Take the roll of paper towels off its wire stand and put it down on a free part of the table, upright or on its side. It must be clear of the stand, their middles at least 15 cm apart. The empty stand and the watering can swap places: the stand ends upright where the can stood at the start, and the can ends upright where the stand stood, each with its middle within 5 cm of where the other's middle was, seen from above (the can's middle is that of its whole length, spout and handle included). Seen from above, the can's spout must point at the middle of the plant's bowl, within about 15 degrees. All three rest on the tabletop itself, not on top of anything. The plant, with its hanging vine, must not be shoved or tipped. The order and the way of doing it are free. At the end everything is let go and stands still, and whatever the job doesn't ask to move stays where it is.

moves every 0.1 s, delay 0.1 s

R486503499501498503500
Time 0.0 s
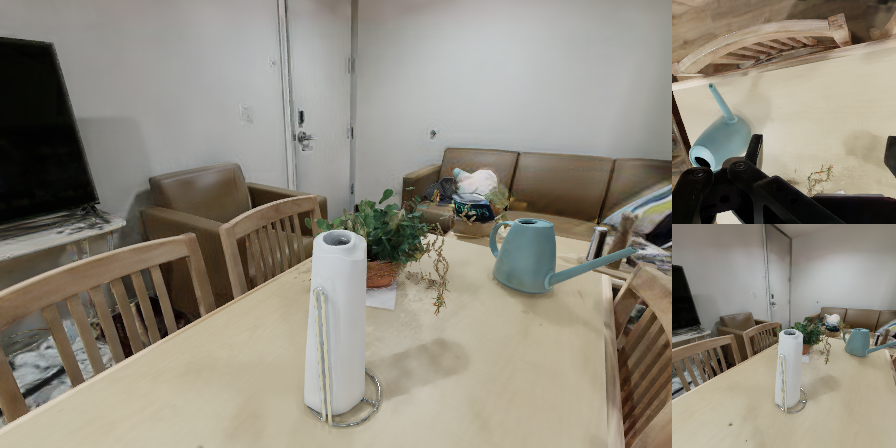C520 R598499344523596517427529439084e659425241

R471507499502496506500
R458510498502495509500
R450513495502494510500
R448514495501494511500
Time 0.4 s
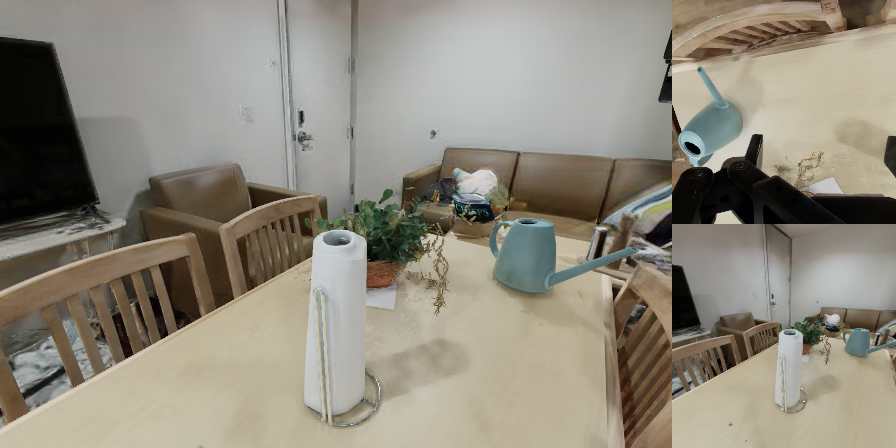C520 R591500344518596520428527436084e659425241

R448514495501495510500
R448513495501496510500
R449513496501497509500
R448513496501497509500
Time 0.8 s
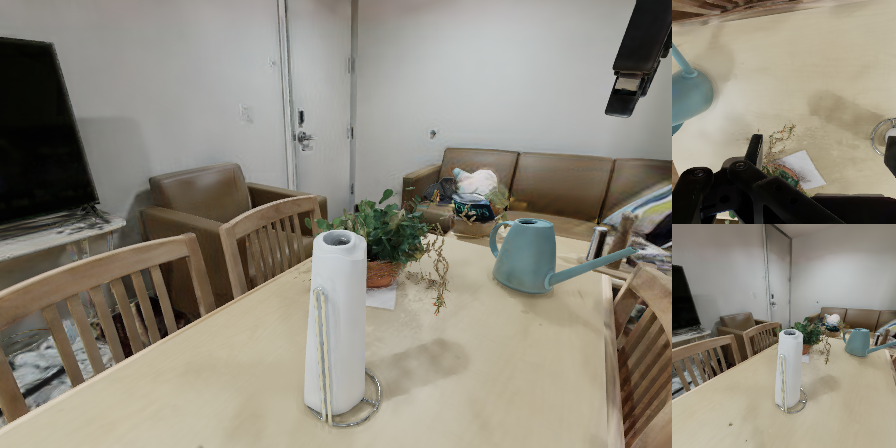C520 R576504344508597523430522432084e657425244

R448513496501498508500
R448513496500498508500
R447512497500497508500
R446511498500497509500
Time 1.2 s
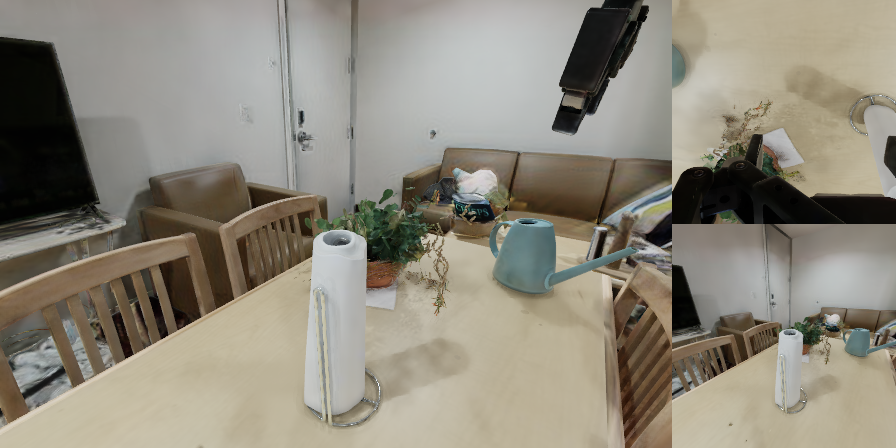C520 R562508343499597525432518429084e653424248

R445511499500497509500
R445511499500497509500
R445512499500497509500
R445512499500497509500
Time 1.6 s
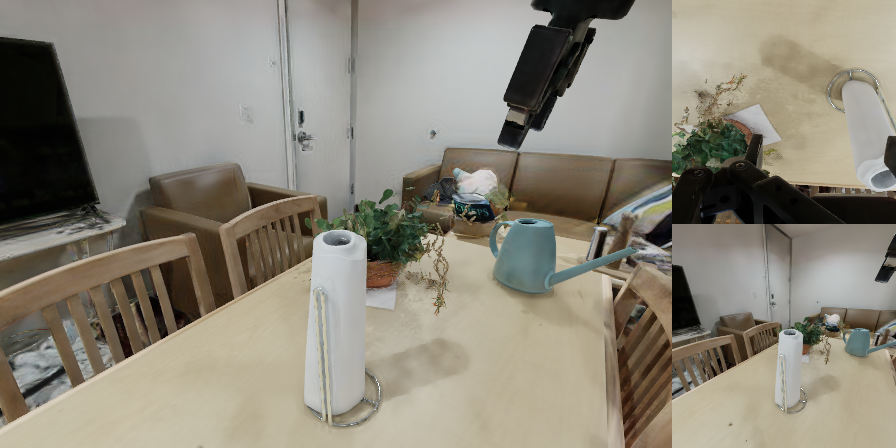C520 R548512342490596527434514426084e648424253

R445513500501496510500
R445514500501496511500
R446514500501495511500
R447516500501495512500
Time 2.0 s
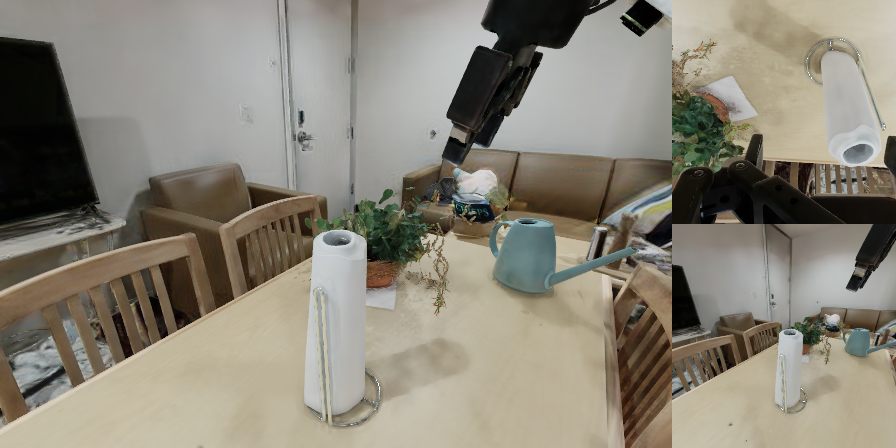C520 R533516342480594529437510423084e642425259

R449515501501494512500
R454515502501494512500
R462512502500495509500
R469510503500495507500
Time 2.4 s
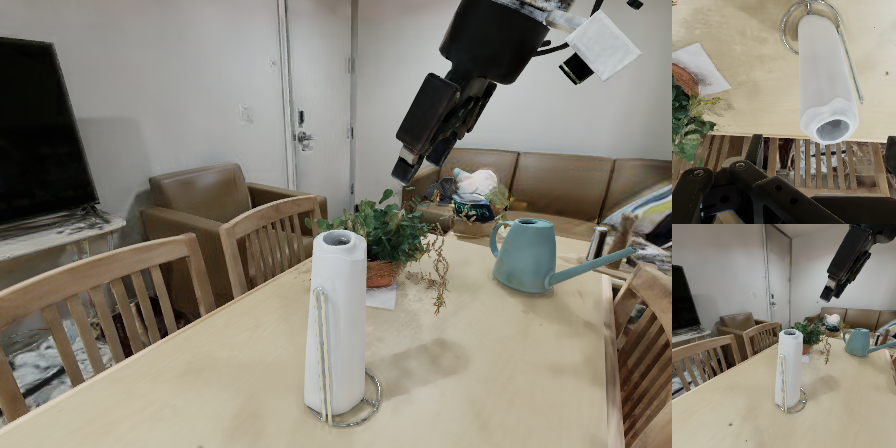C520 R520521342468590529440505420084e636426264

R475508503500495506500
R478507503500496505500
R481506503500496504500
R483505502500497503500
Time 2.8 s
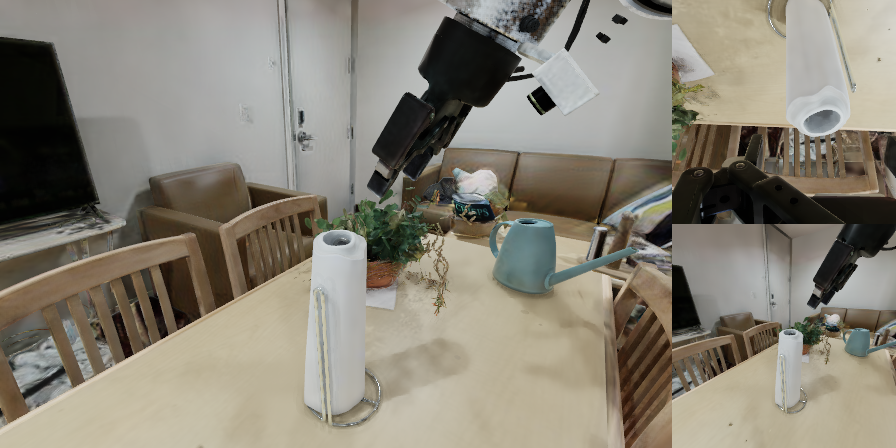C520 R514525343462588529442502418084e632428267

R484504502500497503500
R485504502501497503500
R486504502501497503500
R487504501500497503500
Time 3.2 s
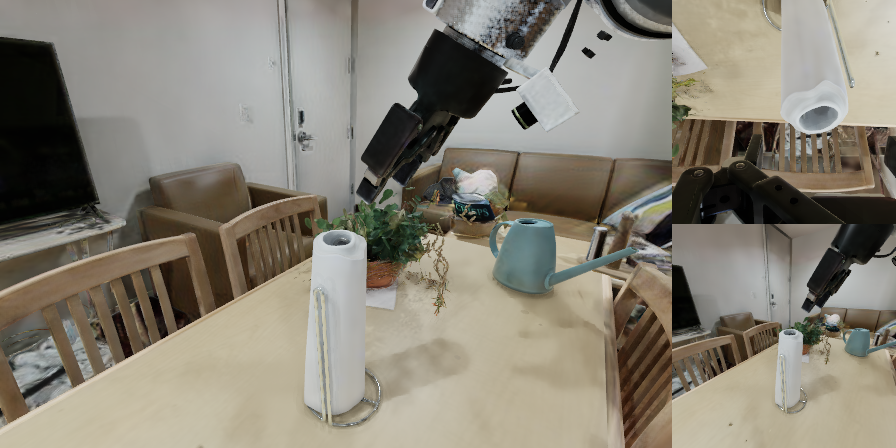C520 R512527344459587529443501418084e630429269

R490502501500497502500
R492500501
R493499501
R494498500
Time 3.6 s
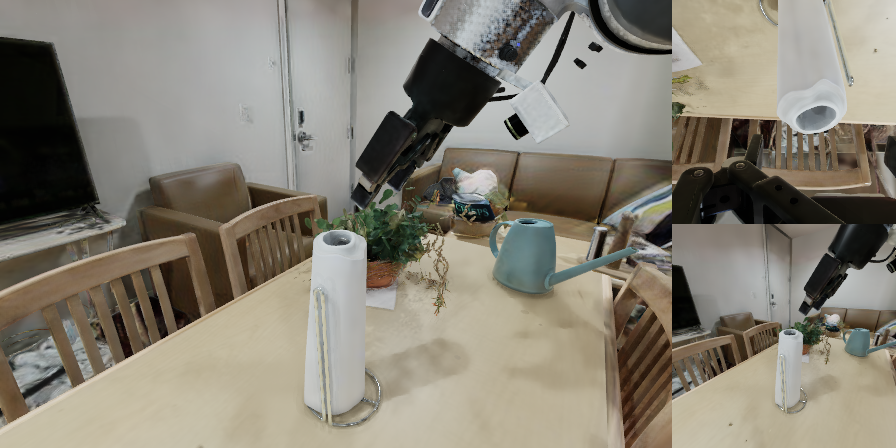C520 R510528344458586529444500417084e629429270

R494498500
R495498500
R497499500
hold
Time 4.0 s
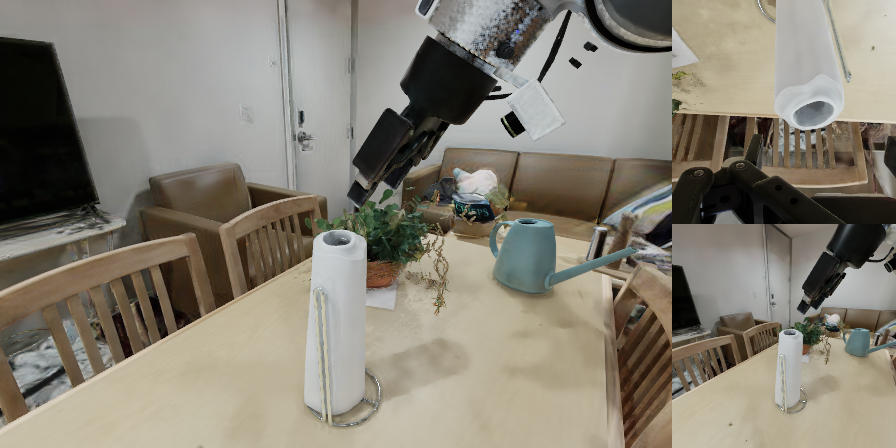C520 R509527344457586528445500416084e628429271

hold
hold
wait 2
R495514503
R491528506
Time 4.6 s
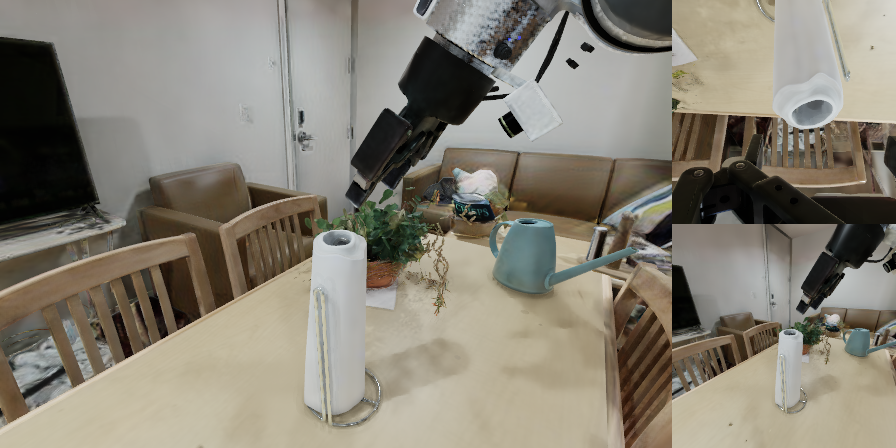C520 R508527344457586528446500416084e628430271

R491528506
R488533510
R487533512
R489525512
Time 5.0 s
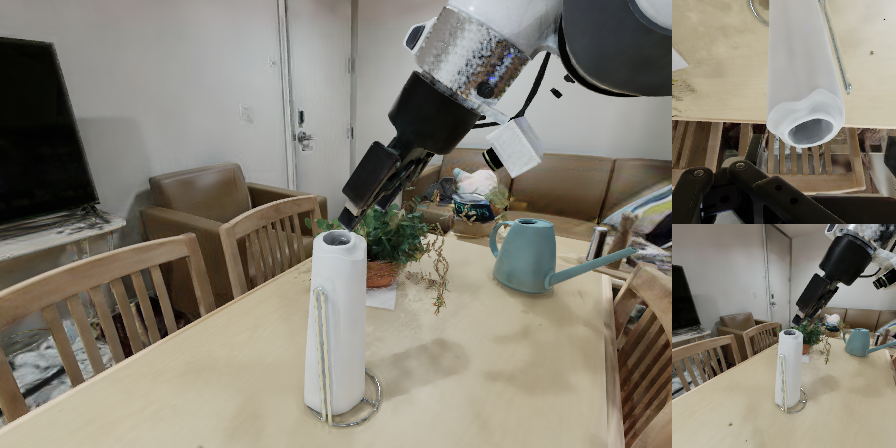C520 R506536344456586526447499416084e624432275

R489524512
R489521511
R490518510
R490516510
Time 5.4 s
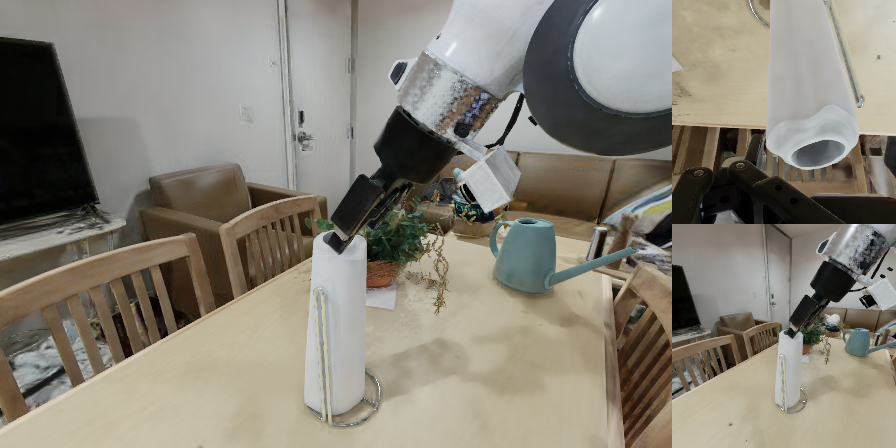C520 R503544347456586526447499415084e618436280

R491514509
R493512508
R494510508
R495509507
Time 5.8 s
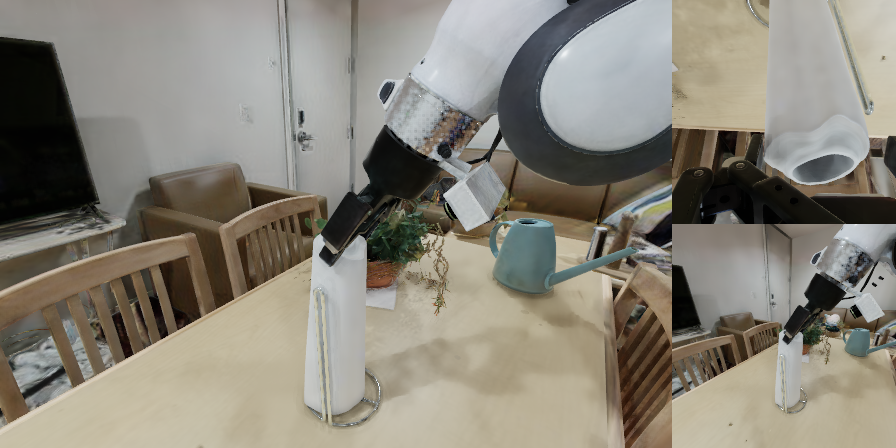C520 R500547348456586526447499415084e615438282

R495508507
R496508506
R497507506
R498505505
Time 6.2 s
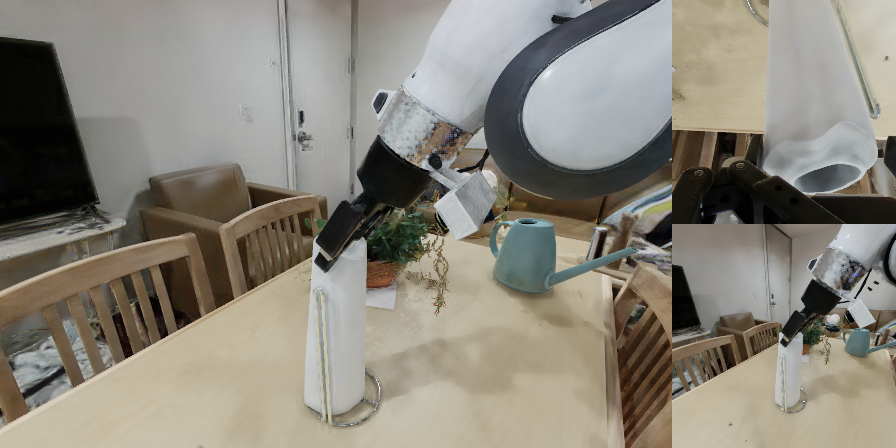C520 R499550349456586526447499415084e613440283

R499503504
R500501504501502499460
R500500503501502499460
R501500503501502499460
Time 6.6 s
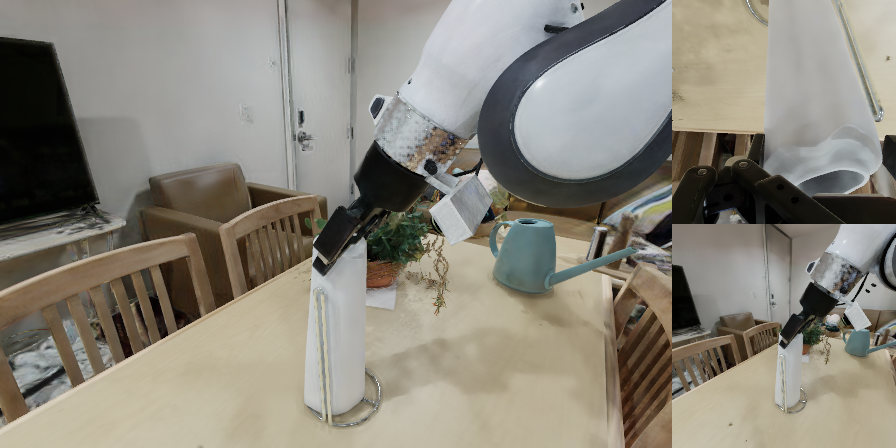C520 R498551350456586526447499415077e612441284

R502501502501502499460
R503502501500502499460
R503502501500502499460
R503502501500501499460
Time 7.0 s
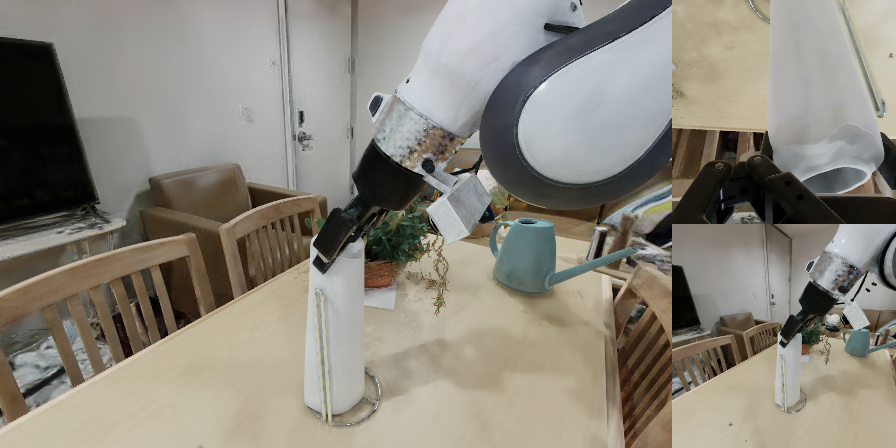C520 R498551350456586528446500416068e612441284

R502502501
R502502500
R502502500
R502502500
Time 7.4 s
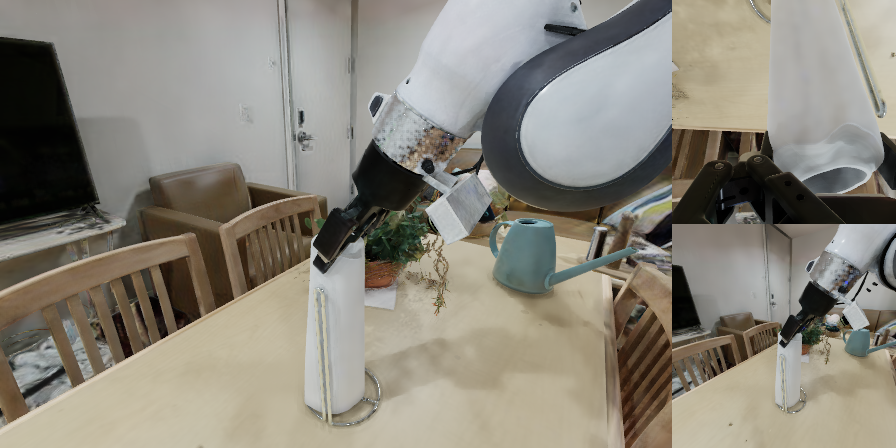C520 R498551350457586528446500416067e612441284

R502502500
R502502500
R502502500
R502502500
R502502500
R502502500
R501502499
R501502499
R501487499
R501472499
R501452499
R500433499
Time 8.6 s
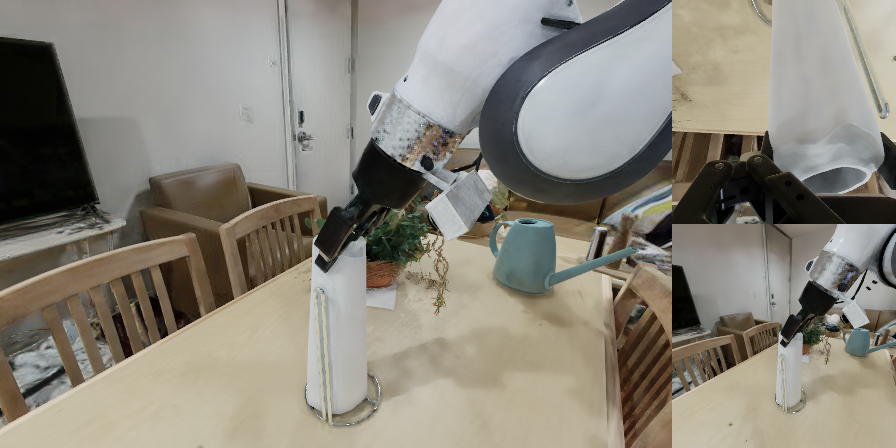C520 R499550351459587528445501416067e613440283

R499419497
R499414495500499503490
R499415494500499503490
R499418493499498503490
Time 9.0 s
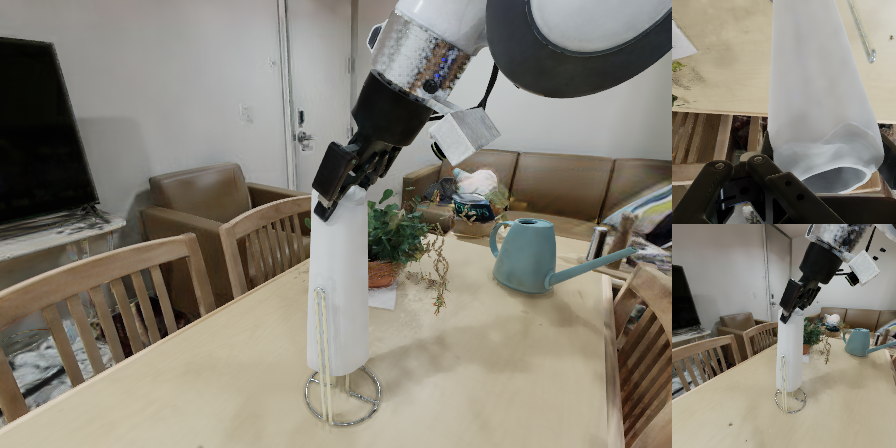C520 R499531352460587529444502417067e619435279

R498421493499498503490
R497422493499497503490
R497422493499497503490
R496422493499497503490
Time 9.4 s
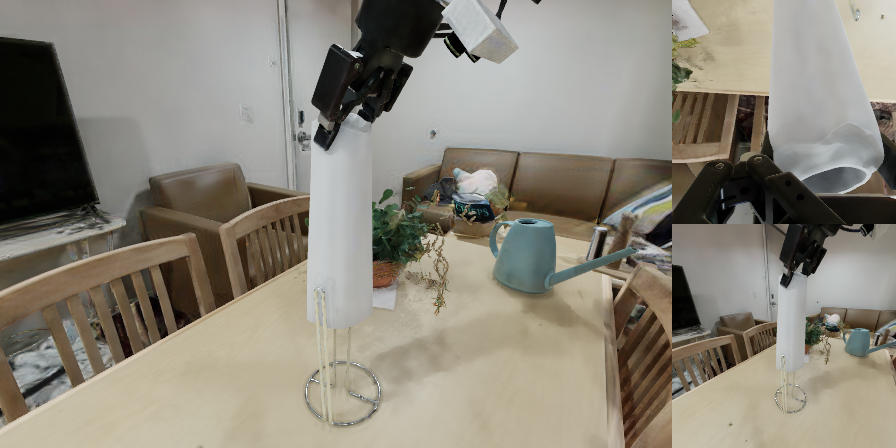C520 R500510352460587530443503418067e625431273

R495422493499497503490
R495422493499497504490
R494427493499496504490
R494431493499496504490
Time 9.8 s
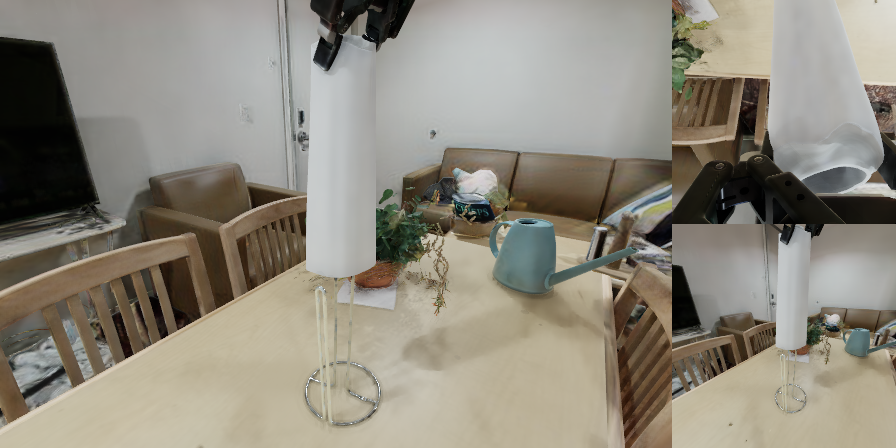C520 R500487352460587531443503418067e628429270

R493451493499496503490
R492468493498496503490
R491483493498496503490
R491490493498496503490
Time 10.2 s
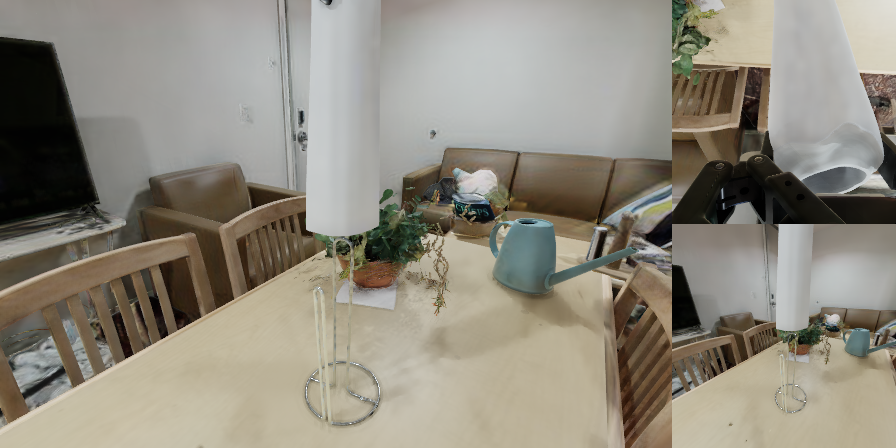C520 R501477352461587531442503418067e629429269

R490492493498496504490
R490491493498496504490
R491491495499496504490
R494493498500497503490
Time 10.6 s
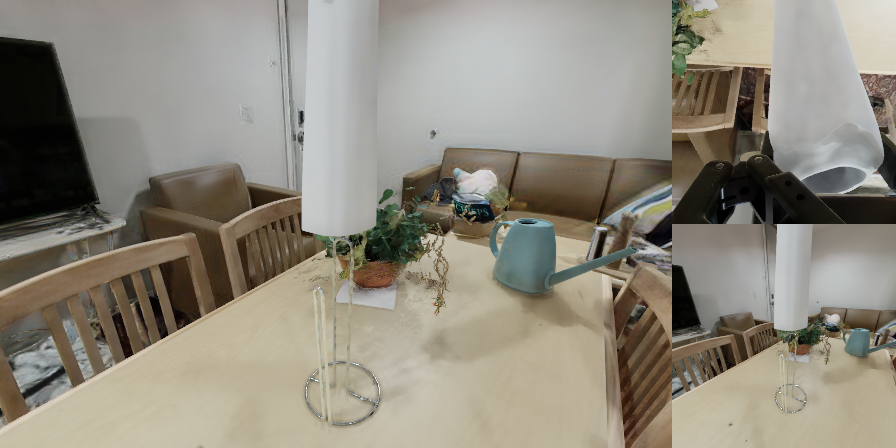C520 R500476351459587529444501417067e629429270

R496496500
R498499501
hold
hold
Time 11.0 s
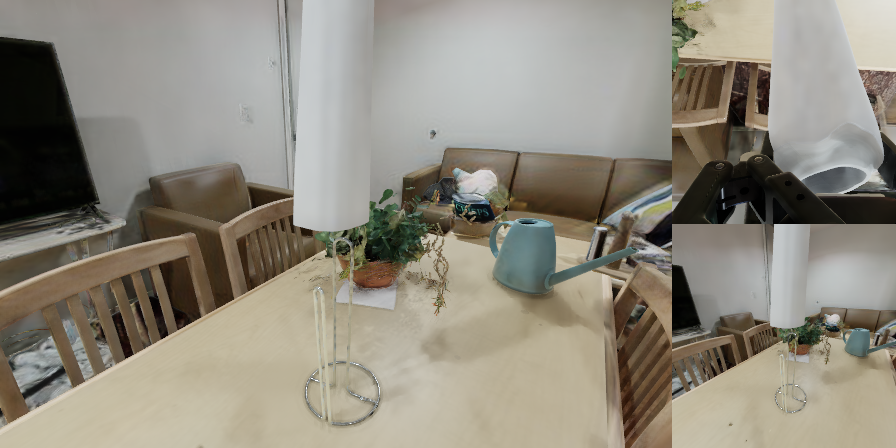C520 R499475350457586528446500416067e629429270

hold
hold
hold
hold
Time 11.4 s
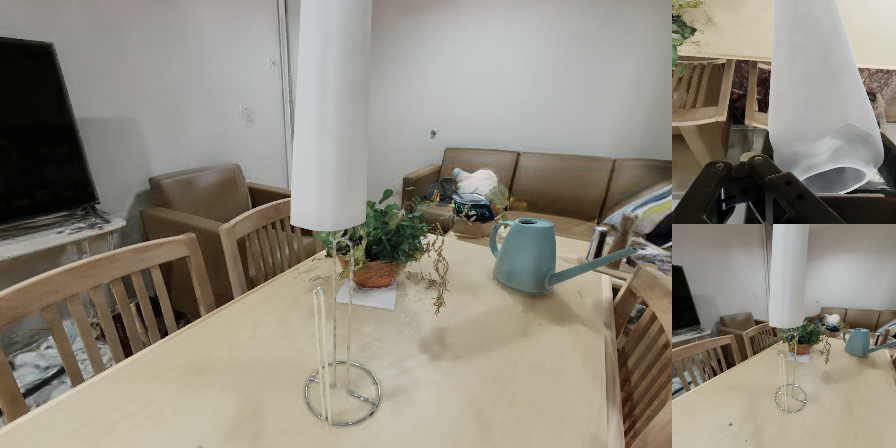C520 R498475351456586528446500416067e628429270

hold
R487500504
R473500508
R472500509
R463502513
R458504516
R453504518501502498490
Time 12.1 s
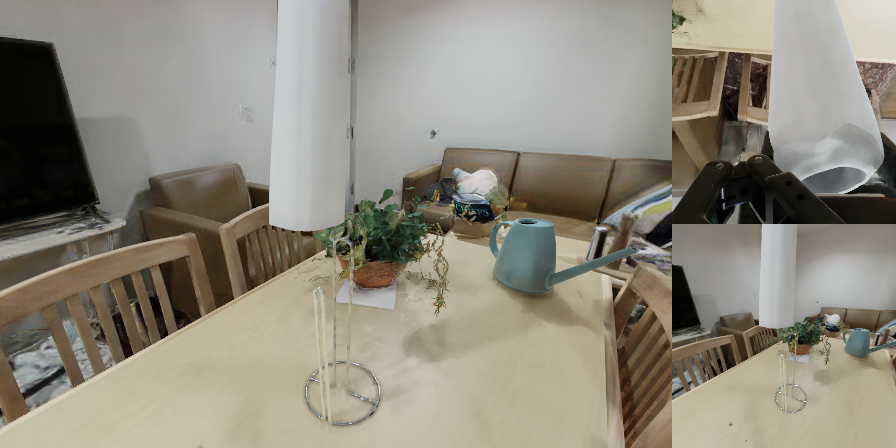C520 R491475352454585527447498415067e624432274

R462503515501503497490
R462510516500504497490
R463517516500504497490
R461523517501504498490
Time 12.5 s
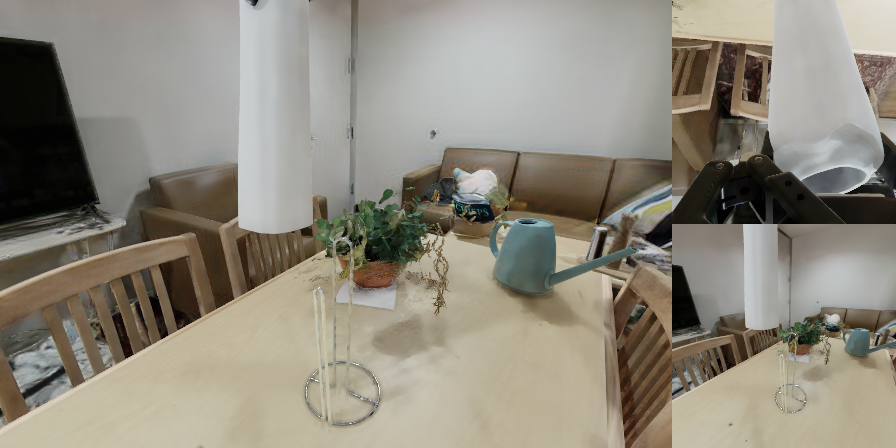C520 R480478355454585526448498414067e614438281

R469519514501504498490
R472525513501504498490
R475529512502504498490
R476534512502504498490
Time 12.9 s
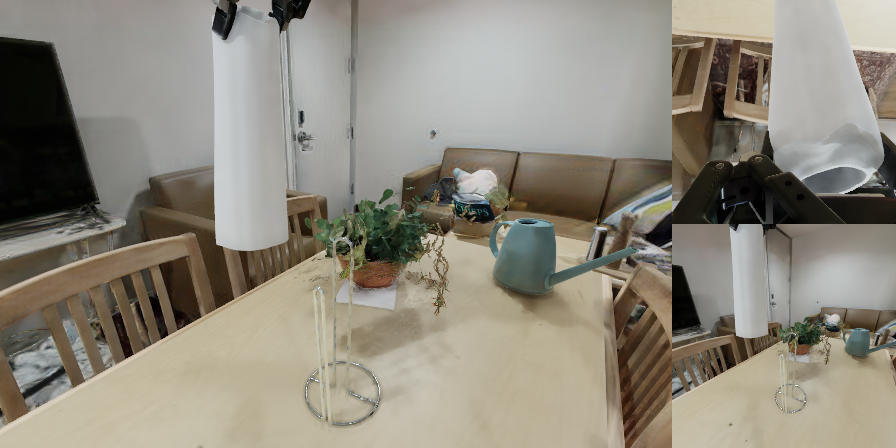C520 R471485358454586525449497414067e606446286

R480527510503504498490
R482530510503504499490
R483533509503504499490
R484539509503504499490
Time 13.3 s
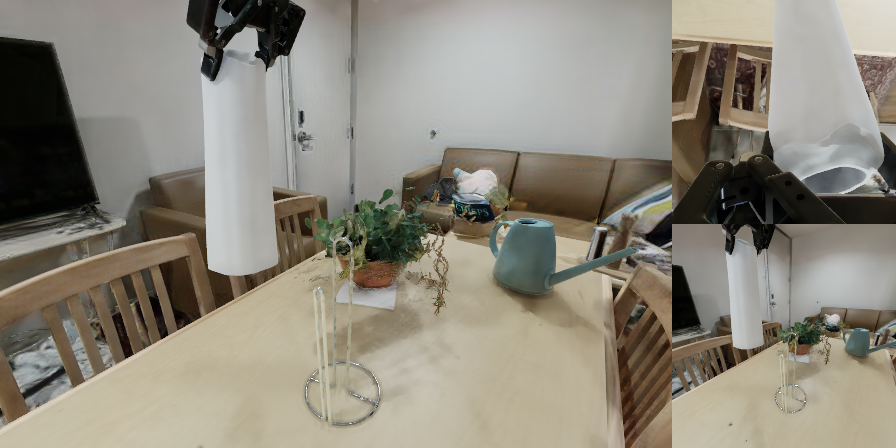C520 R466496360455586524449497414067e601452288

R487531508503504499490
R489534507504504499490
R491536506504504499490
R492541505504504498490
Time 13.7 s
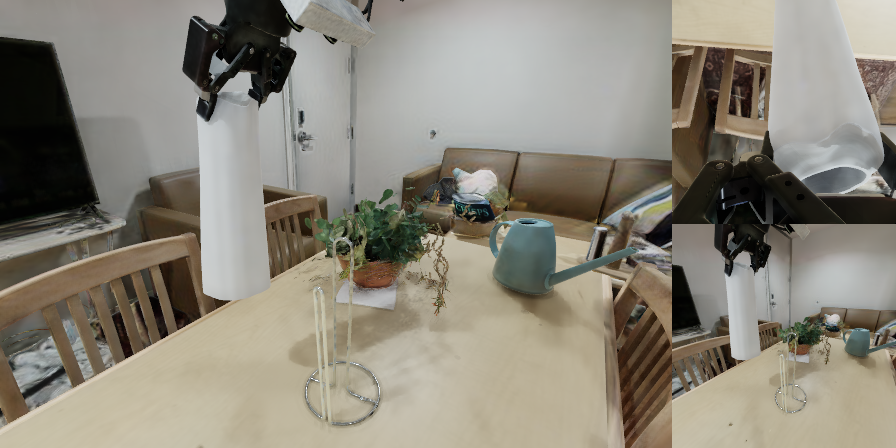C520 R463507362455586524448497414067e598456290

R495534503503504498490
R496536503503504498490
R497538502503503498490
R498543502503503498490
